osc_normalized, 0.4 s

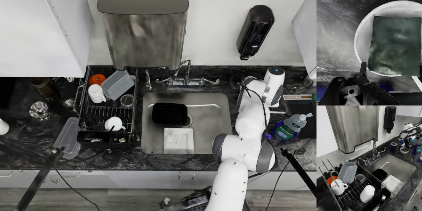R 487 -555 62, -22 -10 -97, 32 -95 3, 78. Camera 95 193 1330, 43 -13 -89, -29 -96 0

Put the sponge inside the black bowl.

[0.001, -0.003, -0.002, 0.002, -0.010, -0.004, 0.38]
